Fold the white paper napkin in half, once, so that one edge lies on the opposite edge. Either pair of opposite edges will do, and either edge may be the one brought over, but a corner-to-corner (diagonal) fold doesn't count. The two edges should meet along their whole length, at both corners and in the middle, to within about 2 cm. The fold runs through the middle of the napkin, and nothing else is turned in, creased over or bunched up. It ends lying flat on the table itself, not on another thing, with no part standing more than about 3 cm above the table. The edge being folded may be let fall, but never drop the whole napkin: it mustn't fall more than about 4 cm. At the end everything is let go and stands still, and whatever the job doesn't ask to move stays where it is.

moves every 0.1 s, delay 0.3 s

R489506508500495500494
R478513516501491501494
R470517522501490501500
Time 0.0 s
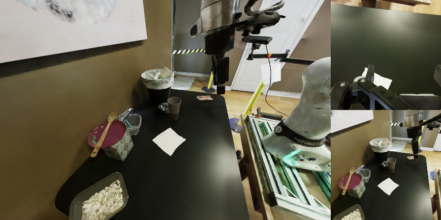C537 R543545332520597485474490404088e644454320

R482510513501494500500
R484507512501494501495
R480510515501491501495
R473518520501489501500
R482512513500494500500
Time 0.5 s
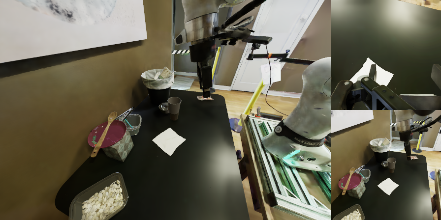C537 R534550339520597489488491401081e632453324

R484508512501494501495
R481510514501491502495
R473519519501489501500
R482515513500494500500
R484510512501494500494
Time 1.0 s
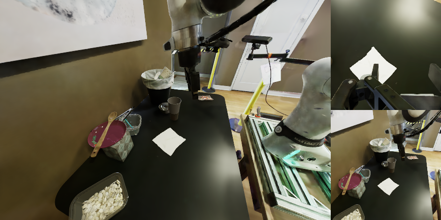C537 R523557346519598494504493400072e622454327

R483512513501491501494
R475522518501489501495
R483516512500494501500
R485512512501494501495
R484514512501491501495
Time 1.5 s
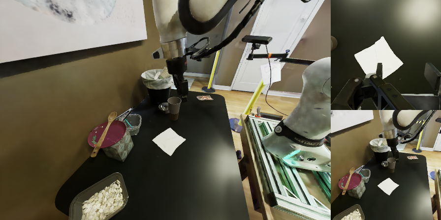C537 R513567354520598497520493402066e611457330

R477526516501489501500
R484519511501494501500
R487514510501494501494
R487516510501491501494
R480529514501489501500
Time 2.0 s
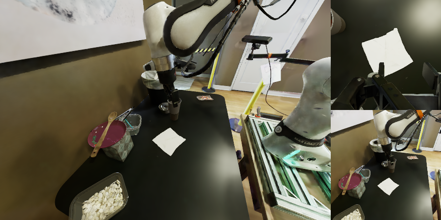C537 R504577360518598501533495406061e599461334

R486521511501494501500
R489516509501494501495
R489518509501491501495
R484532511501489501500
R488523508501494501500
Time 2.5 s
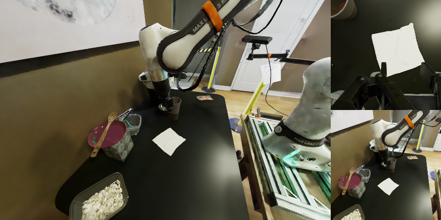C537 R498585365516599505547497412053e590466337

R491518507501494501494
R492520506501491501494
R488535508501489501500
R491525506500494501500
R493519506
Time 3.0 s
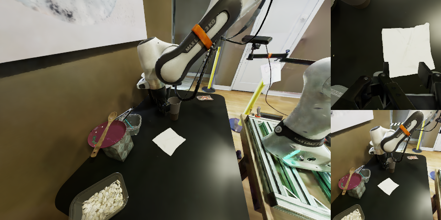C537 R493596368514599508558499419046e585471339

R494521505
R492537504
R493526504
R495520504
R497521503
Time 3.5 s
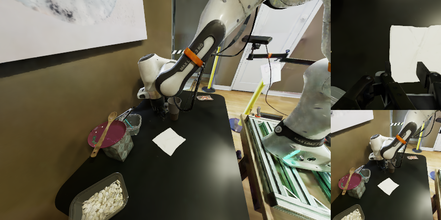C537 R490611371513599509564499423043e578478342

R497534503
R495526503
R496515502
R498511501
R499517501
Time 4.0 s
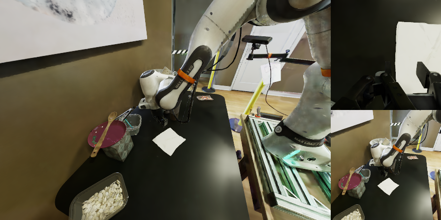C537 R488626372513599509564499423043e571487345

R497516502
R497510501
R498506501
R498507501
R499508501
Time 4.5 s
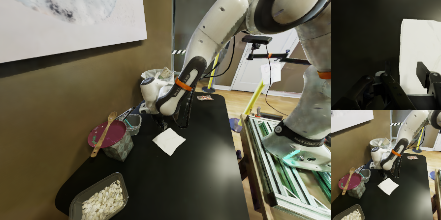C537 R487633372513599509564499423043e567492346

R499508501
R498507501
R498504502
R498501501
hold
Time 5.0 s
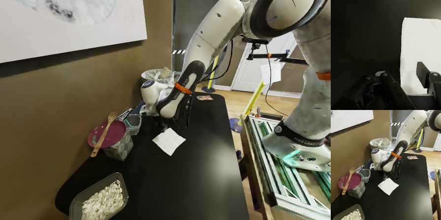C537 R487637372513599509564499423043e566494346

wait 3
R500502498
R501503495501500500500
R502503496
R502503496
R502503497500499501500
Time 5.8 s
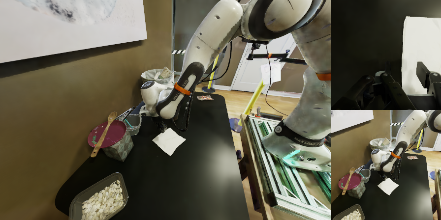C537 R487638372513599509564499423043e566495346

R501503497
R501504498
R500505500
R500505500
R499507500
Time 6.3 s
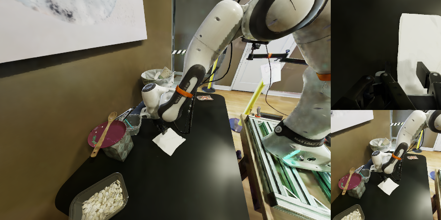C537 R488639370512599510565500424043e565495345

R499506500
R499505501
R500506501
R500506501
R499506500
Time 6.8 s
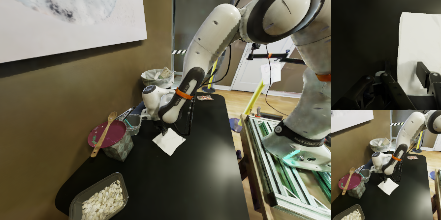C537 R488642370512599510565500424043e565496345

R500500500
hold
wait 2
R500500500500500500483
R500499500500500500483
R501499500500500500468
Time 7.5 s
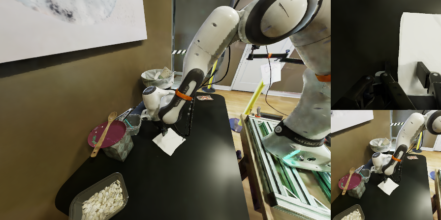C537 R488643370512599510565500424043e564497345

R501500500499500499478
R501500500499500500473
R500500500500500500480
R500500499500500500489
R500499499500500500491
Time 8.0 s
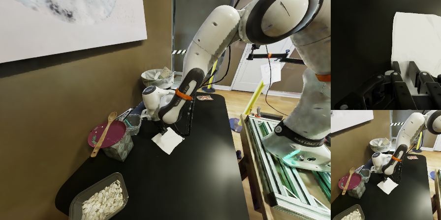C537 R488642370512599510565500424015e564497345

R500489499500500500491
R500479499500500500491
R500461499
R501452500
R501449500
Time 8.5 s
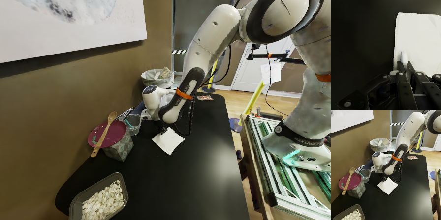C537 R488639370511599510565500424008e566494345

R502451500
R501455500
R501456499
R501458500
R502460500
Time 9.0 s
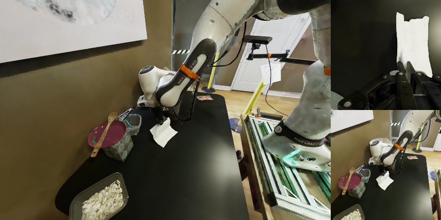C537 R488617370512599511565501424008e574482343

R502477500
R501493499
R500504500
R498501501
R499497501
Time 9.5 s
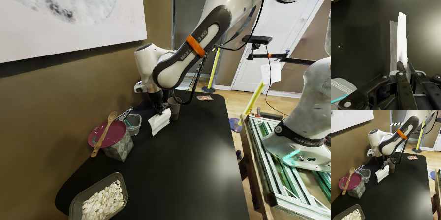C537 R488600370512599510565500424008e581474341

R499497501
hold
hold
hold
hold
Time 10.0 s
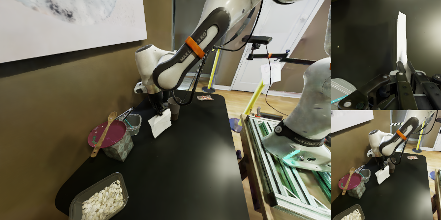C537 R488600370512599510565500424008e581474341

hold
hold
hold
hold
hold
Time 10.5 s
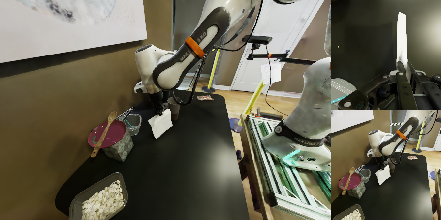C537 R488600370512599510565500424008e581474341

R508507492499500499491
R516514484
R522517478
R522515478
R523512478
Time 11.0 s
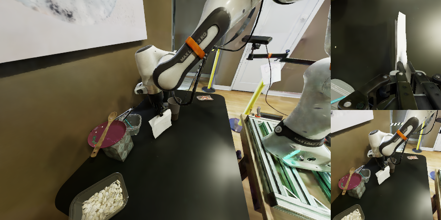C537 R490602368513599509565498424008e581474340

R522511478
R522511479
R521510479
R521512480
R520514480
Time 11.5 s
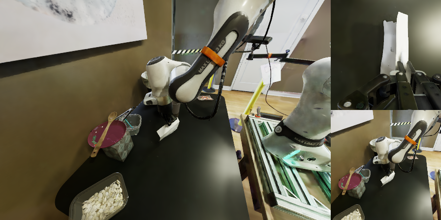C537 R501609356513599509565498424008e585470337

R513520488
R506524495
R494528506
R488530512
R485529513
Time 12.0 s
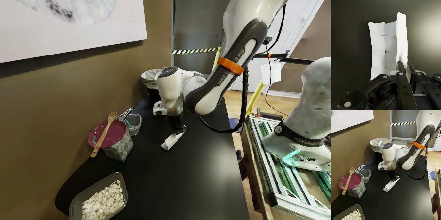C537 R511618347513599509565498424008e585470335

R489525509
R493520506
R496510504
R497509504
R497510502
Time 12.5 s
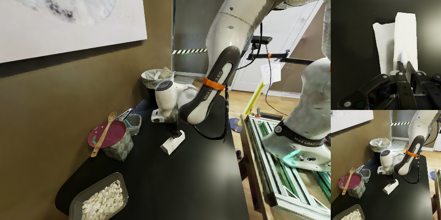C537 R506631352513599509565498424008e576478338

R497513503
R497511503
R497508503
R497508502
R497509502
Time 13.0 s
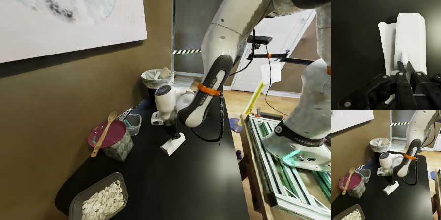C537 R506635353513599509565498424008e573482339

R498509502
R498505501
R499503501
hold
hold
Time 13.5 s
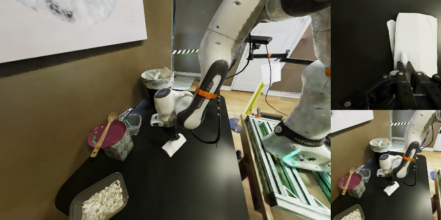C537 R505639353513599509565498424008e571484339

hold
hold
hold
hold
hold
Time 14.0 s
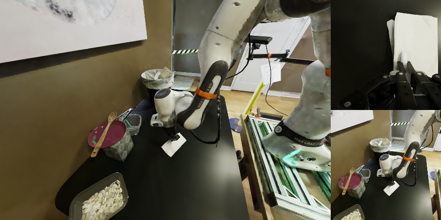C537 R505639354513599509565499424008e571484339

hold
R500499500501500501518
R500499500501500501518
R501496499501500501531
R501493500500501500521
R501477499500500500530
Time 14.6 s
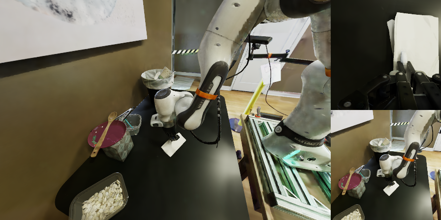C537 R504639354512599510565500424018e572484339

R502464496500500500521
R503449492500500500535
R505445489499500499529
R505446488499500499533
R505446489499500500524
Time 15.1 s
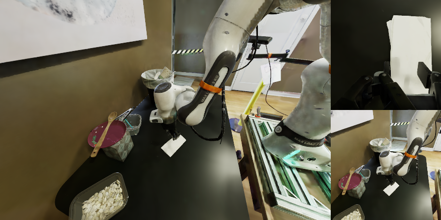C537 R504626352511599511565501424055e578477337

R505452490500500500514
R505457490500500500505
R503478495
R502494498
R501504500
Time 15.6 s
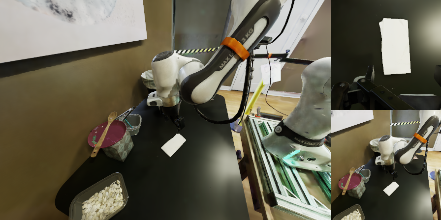C537 R505601348511599511565501424088e592465333

hold
hold
hold
hold
hold
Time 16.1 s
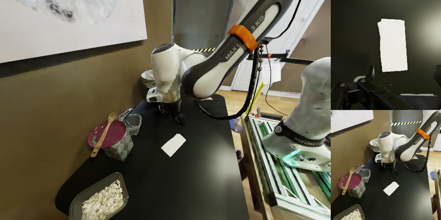C537 R506598347511599511565501424088e595463332

hold
hold
hold
hold
hold
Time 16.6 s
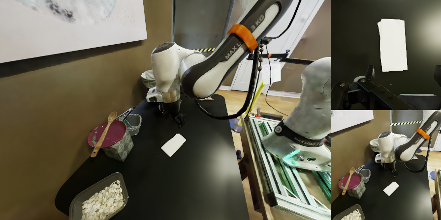C537 R506598347511599511565501424088e595463332

hold
hold
hold
hold
hold
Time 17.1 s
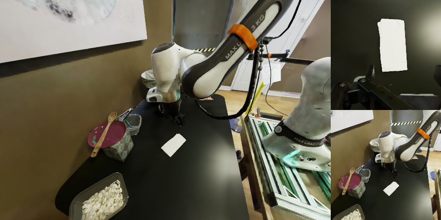C537 R506598347511599511565501424088e595463332

done
